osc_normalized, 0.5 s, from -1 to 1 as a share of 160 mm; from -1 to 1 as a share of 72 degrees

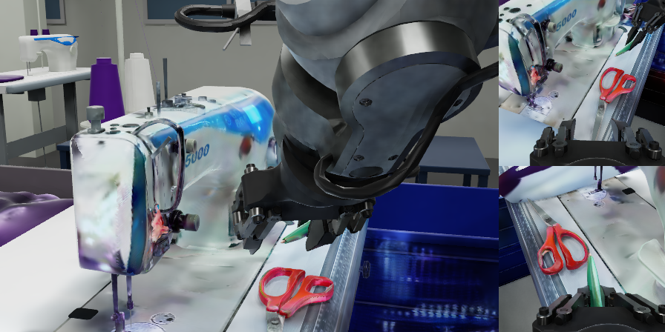R 296 -151 44, 29 65 -70, 91 -42 -1, 16. L 266 165 140, 32 -68 -67, -91 -42 -1, 49. Camera 169 648 327, 24 -94 -23, -97 -25 0

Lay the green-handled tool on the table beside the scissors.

[-0.039, -0.056, -0.108, -0.006, 0.000, 0.189, 1.00, 0.000, 0.000, 0.000, 0.000, 0.000, 0.000, -0.12]
